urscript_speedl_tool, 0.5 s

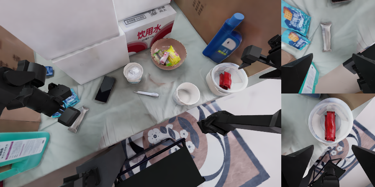R 474 389 231, 3 100 7, 87 1 -50, 85. L -320 444 59, -5 99 -16, 91 -2 -41, 86. Camera 594, 0 95 32, 100 0 0

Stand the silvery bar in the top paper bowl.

speedl(in_tool([0.000, 0.000, 0.000, 0.00, 0.00, 0.00]), a=5) # right
rq_move(0) # right
speedl(in_tool([0.013, -0.009, 0.043, 0.00, 0.00, 0.00]), a=5) # left
rq_move(16) # left
